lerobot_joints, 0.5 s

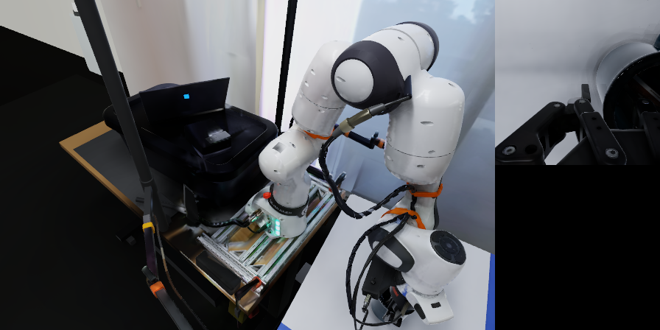R joints -4 13 -4 -156 2 170 -17, -389 58 28, 0 0 -100, 13 -99 0, 35. Camera -289 545 878, 47 -55 -69, -76 -65 0
{"j1.pos": -4.0, "j2.pos": 13.1, "j3.pos": -4.0, "j4.pos": -155.9, "j5.pos": 1.6, "j6.pos": 169.6, "j7.pos": -16.9, "grip.pos": 40}

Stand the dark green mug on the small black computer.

{"j1.pos": -4.5, "j2.pos": 12.6, "j3.pos": -3.4, "j4.pos": -156.0, "j5.pos": 2.4, "j6.pos": 169.3, "j7.pos": -17.5, "grip.pos": 0}
